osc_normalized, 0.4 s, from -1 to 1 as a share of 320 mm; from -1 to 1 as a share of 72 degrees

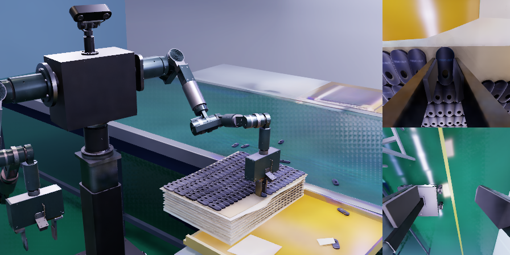R 480 -425 140, 2 0 -100, -1 -100 0, 80. L 666 344 121, 0 -1 -100, 8 -100 1, 20. Base. Camera 1659 -801 919, -73 59 -34, 63 78 0

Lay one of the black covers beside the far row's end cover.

[0.000, 0.000, 0.000, 0.000, 0.000, 0.000, -1.00, -0.003, 0.002, -0.014, 0.000, 0.002, 0.001, 1.00, 0.000, 0.000, 0.000]
